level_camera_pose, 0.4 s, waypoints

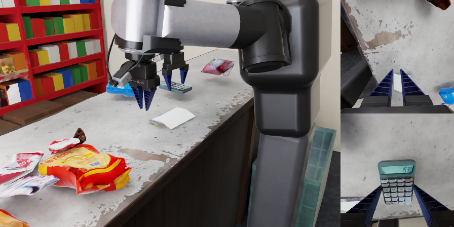R 29 415 1307, 0 100 0, 65 0 76, 84. L -79 352 895, 0 100 0, -80 0 61, 22. Camera 470, 0 39 92, 100 -1 0
R507604577500600500565500576084 L480588474500600500420500561022

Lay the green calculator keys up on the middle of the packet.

R507604577500600500565500576066 L479588472500600500420500561022
